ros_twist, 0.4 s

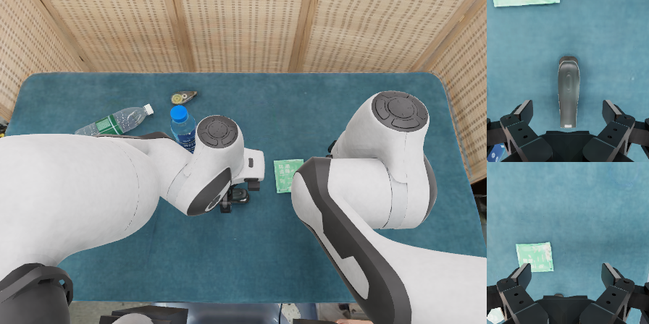R 377 -185 208, 1 0 -100, -100 -9 -1, 85. L 389 57 81, 0 0 -100, -100 -9 0, 85. Camera 147 -10 879, 37 4 -93, 8 -100 0

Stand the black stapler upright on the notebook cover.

right_twist: {linear: {x: 0.000, y: 0.001, z: -0.001}, angular: {x: 0.00, y: 0.00, z: 0.00}}
right_gripper: {position: 0.085}
left_twist: {linear: {x: 0.002, y: -0.002, z: -0.004}, angular: {x: 0.00, y: 0.01, z: 0.00}}
left_gripper: {position: 0.085}
